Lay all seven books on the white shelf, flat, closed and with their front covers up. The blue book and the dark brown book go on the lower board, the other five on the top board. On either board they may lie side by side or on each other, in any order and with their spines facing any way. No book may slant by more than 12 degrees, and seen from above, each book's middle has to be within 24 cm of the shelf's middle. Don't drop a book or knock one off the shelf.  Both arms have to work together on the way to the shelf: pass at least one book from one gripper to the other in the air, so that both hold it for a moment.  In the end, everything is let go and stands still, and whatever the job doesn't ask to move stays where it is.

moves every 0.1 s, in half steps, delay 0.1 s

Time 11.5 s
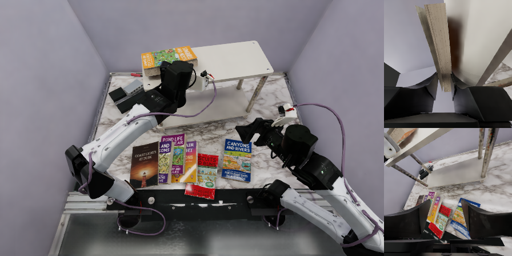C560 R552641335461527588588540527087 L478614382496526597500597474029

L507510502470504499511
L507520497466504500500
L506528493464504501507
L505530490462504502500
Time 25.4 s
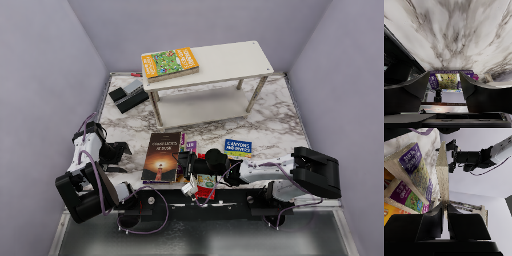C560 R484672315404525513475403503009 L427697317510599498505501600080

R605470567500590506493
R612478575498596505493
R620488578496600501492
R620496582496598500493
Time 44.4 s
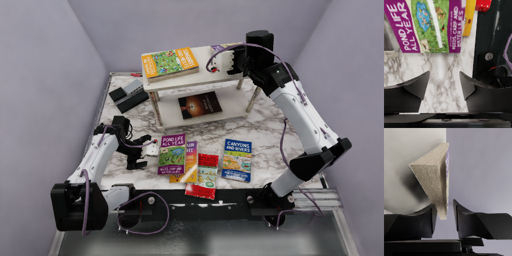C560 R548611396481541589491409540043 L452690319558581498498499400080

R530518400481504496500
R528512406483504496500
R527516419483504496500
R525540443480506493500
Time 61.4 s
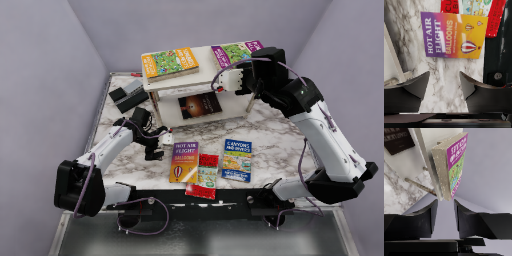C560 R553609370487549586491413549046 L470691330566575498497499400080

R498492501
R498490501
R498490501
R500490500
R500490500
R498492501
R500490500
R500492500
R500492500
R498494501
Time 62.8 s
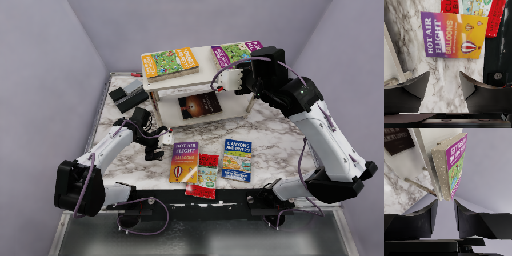C560 R552609371487549586491413548046 L470691330566575498497499400080

R489514483500492500500 L505506479500516500500
R482528464500482500500 L509512458500530500500
R462566425497464499500 L509518456498530501500
R451590390495448498500 L506522459496522500500
R439604376495438498500 L500524468494512500500
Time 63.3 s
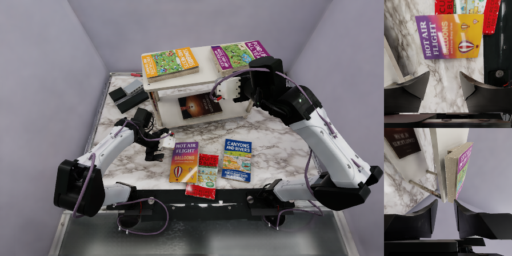C560 R549615364480550584486414549046 L471691328565575494489502401080

R431608377497434499500 L498526473493508498500
R425618390497432499505 L500526477493506498500
R420630398497432497505 L501526480495504498500
R417638408499432496505 L500526483495504498500
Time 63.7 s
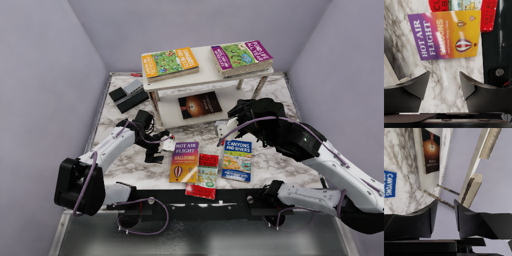C560 R540632344454553571471415544049 L471693326565576491486500401080

R414638411500430500500 L501524487
R412640416501430502500 L501524487
R411638419502428506500 L503524486
R408640424505428507500 L502524484
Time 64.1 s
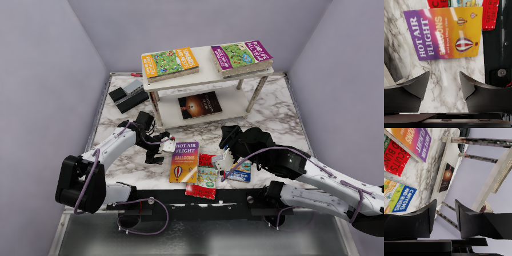C560 R530656330435556551455417534052 L471696326565576490485500401080

R405642427505426509500 L501524487
R412634438504432511505 L501524487
R417624446505436513505 L501524487
R437598460506452515500 L502524484
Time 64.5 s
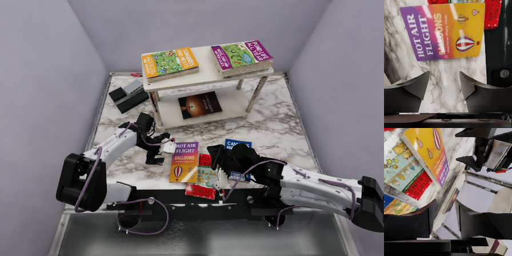C560 R519681321423558527446418520054 L471698326565576490485500401080

R455574472509466518500 L502524484
R471542486509480518500 L501520485
R482526492508488516500 L501518487
R490508495505492513500 L501514487
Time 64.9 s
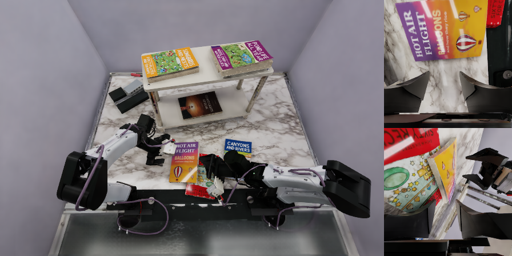C560 R513695317418556515446417512056 L471700326565576490485500401080

R496504495503494507500 L502512484
R503508492 L502510482
R507516491 L502508482
R511522489 L502508482
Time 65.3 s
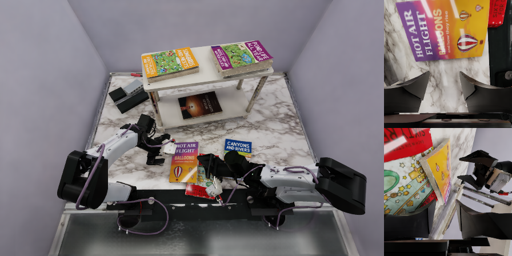C560 R511693317415550515451413508056 L471701327565576491485501401080

R512522491498496494500 L502508482
R512524491498496494500 L500506483
R510520492 L502502489
R507512495 L503500492
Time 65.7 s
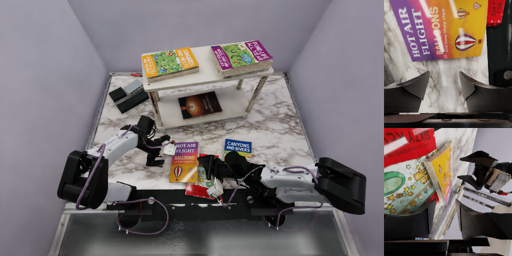C560 R511695316415551513450414507056 L470702325564576489485499401080

R503502501 L505498496
L503498497
hold
hold
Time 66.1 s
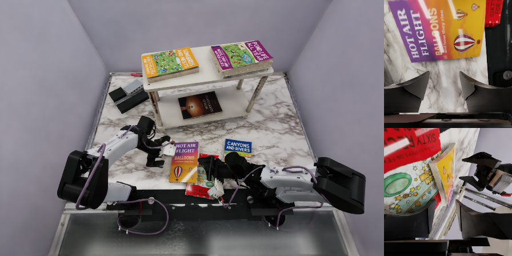C560 R512696316415552513449414507056 L471702324565575489484499401080

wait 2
R496502501 L502504499
R493506503 L504510499
R482514505 L510522498
R476522505 L513532499
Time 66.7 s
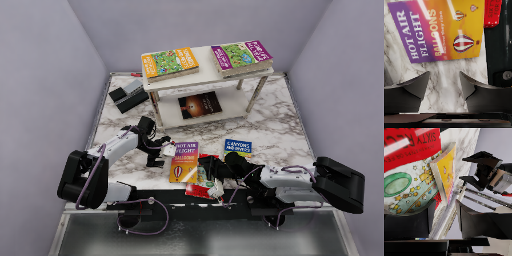C560 R512698316416553513448415508056 L471703324565575488483499401080

R474514504 L522530502
R475504507 L530522506
R484504502 L538510509504496500500
R487504501 L543504511504494500500
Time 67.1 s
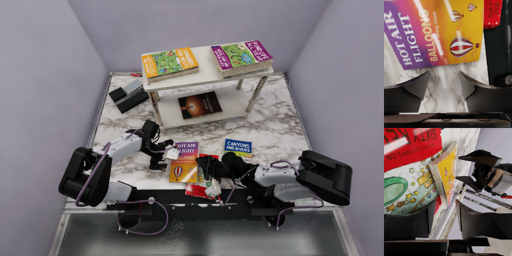C560 R509699317415550513450414507056 L475706322565574485481498402080

R489502498 L542504509503492501500
R489502498 L542504508501492504500
R487502499 L539506506501490504500
R487502501497504497500 L537506507501490504500
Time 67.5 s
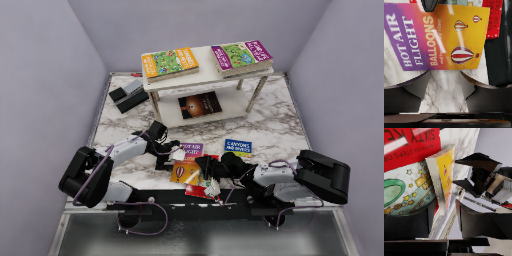C560 R508699317414550513450414506056 L482706321566574485480498402080

R490502502497506499495 L526506511501490504500
R492500501497506499495 L514506514503492503500
R492500501498506505482 L506506517503492503500
R492496501499504509485 L502506516505494502500
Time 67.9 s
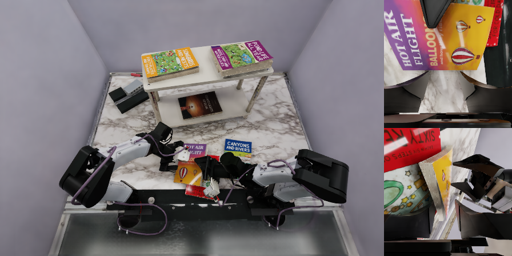C560 R508699317415551513450414507050 L485706320566574486482497402080

R493492503501504515474 L502506516505494502500
R496490501502504516484 L502506516505496502500
R496486501503502520475 L502504516505496502500
R493476503505502524485 L502504516507496502500
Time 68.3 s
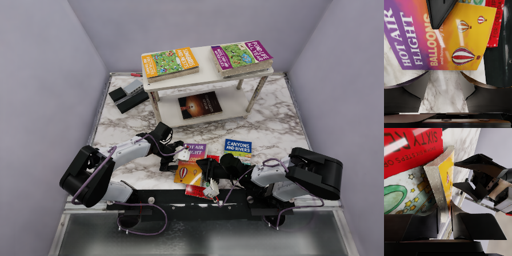C560 R508701317414549514451413508021 L485706320566574486483496402080

R491472504504500522481 L489496517507498502500
R496480500502500516486 L479490519507500502500
R499474496501500513487 L457476521507500502500
R500462496501498513487 L436462523507500502500
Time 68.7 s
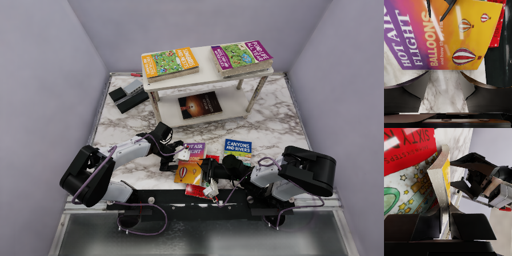C560 R507699317411543515458410507014 L485707321565574487484497401080

R510436494503498518488 L422448519
R519412495503498525490 L425434516506504498500
R528388494505498530490 L441438508503508497500
R532382494504498533490 L454446496500510496500
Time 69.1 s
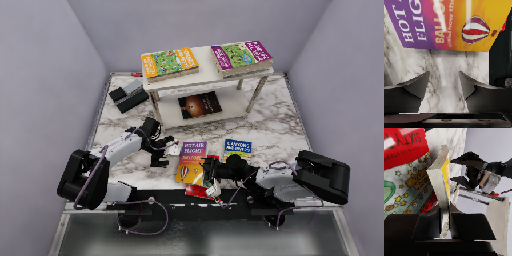C560 R509692317408537516464407505013 L473703326564576491488499401080

R529410491501498525490 L476460488498510494500
R525440488498498516490 L489468487498508494500
R515482488495496504490 L498472490500506494500
R508502493493498498490 L500472496500504494500
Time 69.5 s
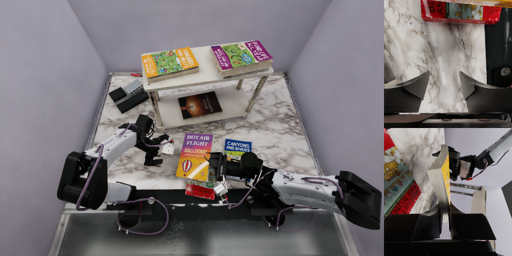C560 R513676316404522517478402501013 L468701325563577489485498401080

R503502497 L502470499502502493500
R502496499 L503470501502502493500
R500488500500500506490 L503474503502500493500
R498484501501500508490 L502484499
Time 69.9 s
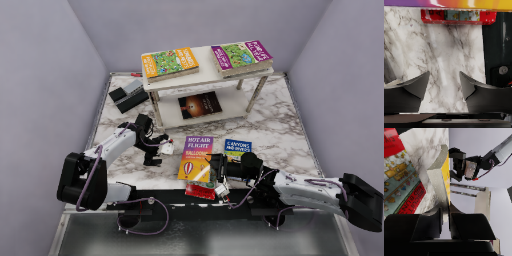C560 R514678315405526516475403505013 L469698325564576488483499401080

R498482501503500507490 L500494496
R499482503503500507490 L500500496
R499482503503500507490
R499484503503500507490
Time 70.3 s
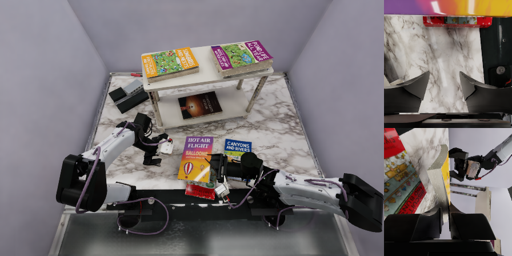C560 R514678315405525515475403505013 L469697324565575488483499401080

R498488501504500505490
R499492498
R500496500
hold
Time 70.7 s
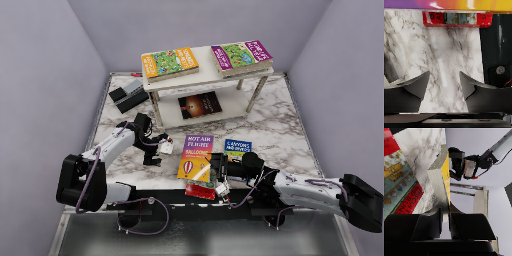C560 R514676316404522516478403504013 L469697324565575488483499401080

hold
R500504500
R500504500
R500504500
R500504500
R500504500
R501504502
R501504502
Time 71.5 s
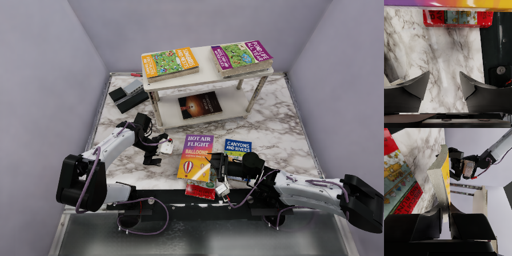C560 R514676316404522516479402504013 L469697325565575488483499401080

R501504502
R501504502
R501504502
R507482508499506498490
R515460511499512498490
R529406521500526500490
R540352532501540502490
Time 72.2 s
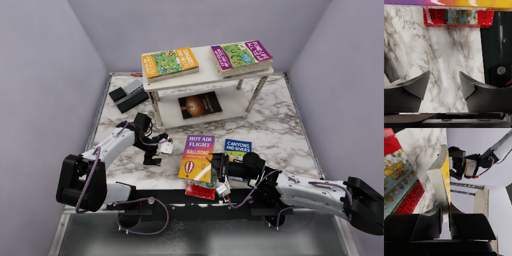C560 R515675316405524518477403505014 L469697325565575488483499401080

R549322537499548503490
R558330540492554497490
R566362543487558488490
R569382546483560483490
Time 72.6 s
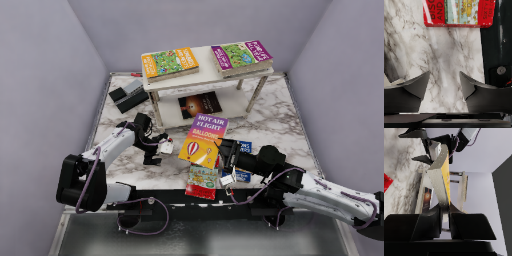C560 R521642320408513537487401502013 L469697325565575488483499401080

R573378545484562487490
R576368546487562490490
R580364553491564493490
R585362559492566495490
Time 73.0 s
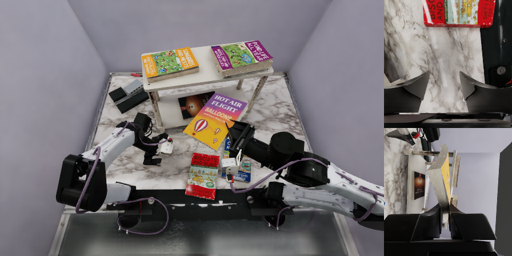C560 R528620326421518559484402510013 L469697325565575488483499401080

R587380582492570495490
R588396601492574495490
R589426624492574495490
R584442635492570495490
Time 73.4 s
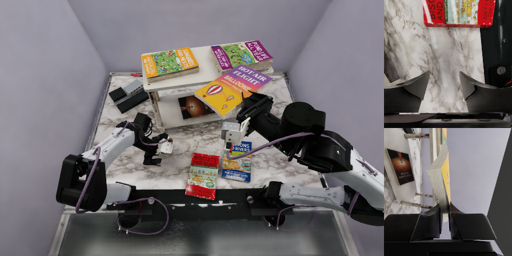C560 R537598339444519580488402515013 L469697325565575488483499401080

R565468634493554498490
R546480630496542500490
R527496627497528503490
R513496628500518506490
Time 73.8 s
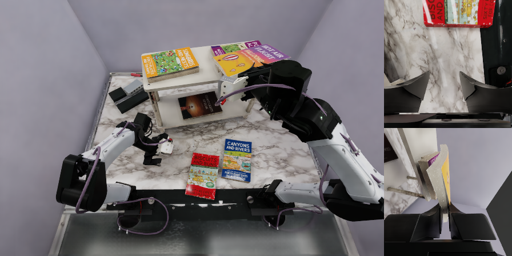C560 R547594362473525593489403522013 L469697325565575488483499401080

R502498615505510509490
R499498603509506512490
R496510562513500510490
R495520532513498512490
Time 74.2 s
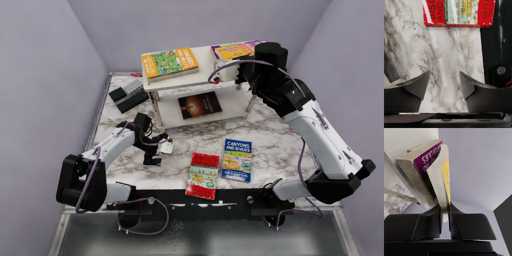C560 R549601381483529594490404528013 L469697325565575488483499401080

R495522510513496510506
R499518498507498508500
R502510495494498502514
R502506495485498499507
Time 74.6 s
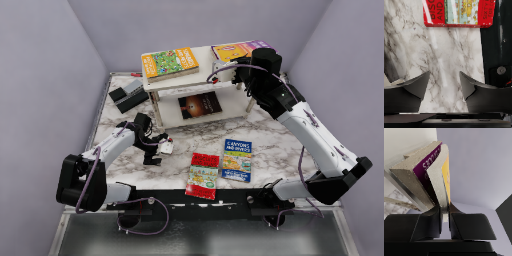C560 R548605384482524595494403523014 L469697325565575488483499401080

R502504495477498496516
R503500497471498496507
R505510492466500496511
R507524484462500495500
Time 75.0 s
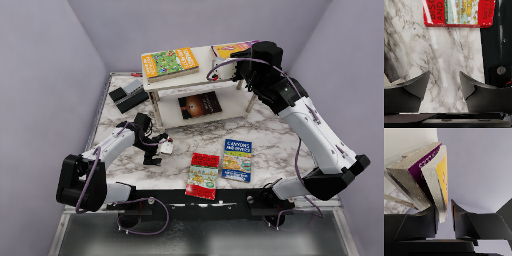C560 R548603385481529594492404528031 L469697325565575488483499401080

R508534477462500495507
R511538472464500495500
R514540465471502496500
R516542459477502496500
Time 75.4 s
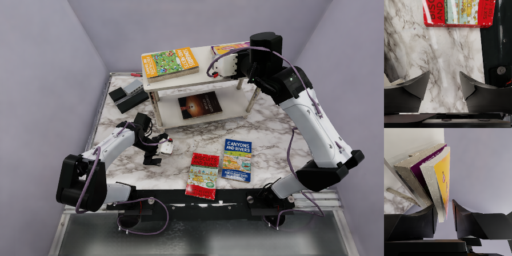C560 R548603384481541589490409539038 L469697325565575488483499401080

R517532449482502498500
R521522438487502501500
R525500420492502501500
R526480406494502502500
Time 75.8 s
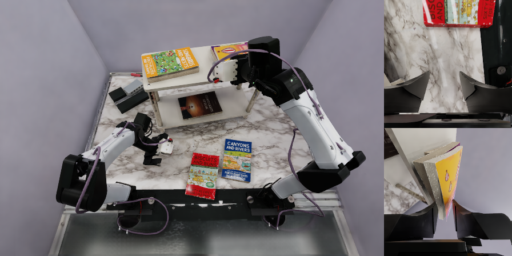C560 R549608379482547586488412546038 L469697325565575488483499401080

R527474415496504501500
R528482427494506502500
R524496452491508499500
R520506469491506499500
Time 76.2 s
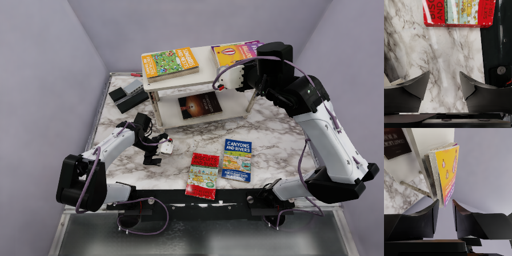C560 R550603370480545587489411544038 L469697325565575488483499401080

R517508478491506499500
R514510482493506498500
R514510482493504498500
R512508482493504498500
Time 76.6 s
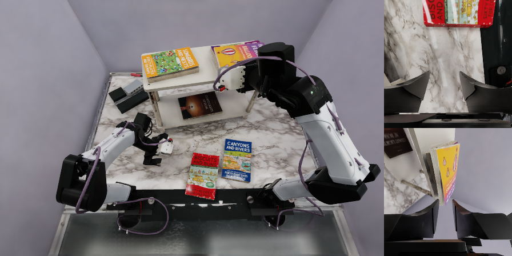C560 R551603369481546587489411545038 L469697325565575488483499401080

R511508483494504500500
R509504486
R506498489
R504494494
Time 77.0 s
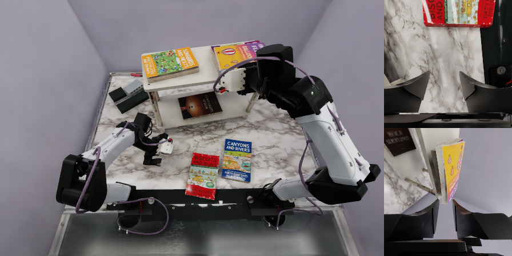C560 R552605367483549586489413548038 L469697325565575488483499401080

R501494497
R498496501
R497500503
R497500503
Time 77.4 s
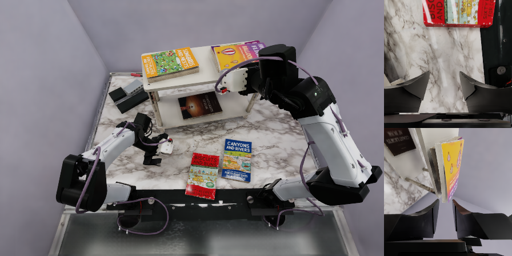C560 R553604366483548586490413547038 L469697325565575488483499401080

R497500503
R497500503
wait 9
R494516485497492497500 L508496488491490499494
R491532465495486498500 L515490479482482498494
R484570425489472494493 L533480457463460497482
R480598388484460493493 L551468444449442496486
R478612365482452492490 L562466438435428493476
